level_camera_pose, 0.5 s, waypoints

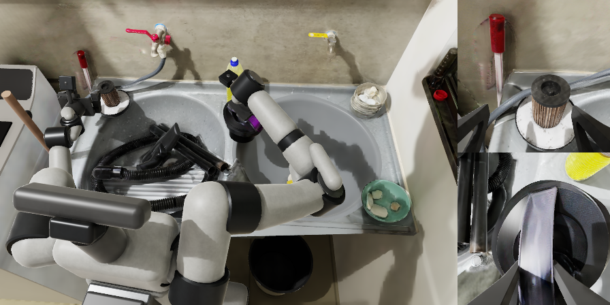R 28 774 651, -17 93 32, 74 -9 66, 27. L -498 809 776, 5 28 96, 100 1 -5, 80. Base. Camera 963, -2 84 55, 100 2 0
R507693413483593532574491566027 L375702444505528596600501495080 B500500500

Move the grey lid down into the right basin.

R544715423514591539597479513010 L376702444505528596600501495080
